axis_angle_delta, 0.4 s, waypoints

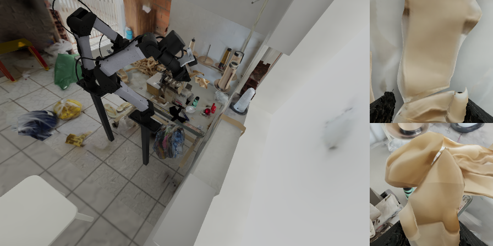R 150 -378 342, 56 -54 -63, -71 -70 -3, 39. L 269 255 14, 1 15 -99, 98 -18 -2, 56. Camera -456 -611 798, 60 16 -78, 50 -84 20

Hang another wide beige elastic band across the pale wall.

right position: -3.5 -5.4 0.0; rotation: 0.08 -0.09 -0.99 17.9; gripper: 3.5
left position: -0.3 0.4 0.3; rotation: 0.80 -0.44 0.42 1.6; gripper: 7.4
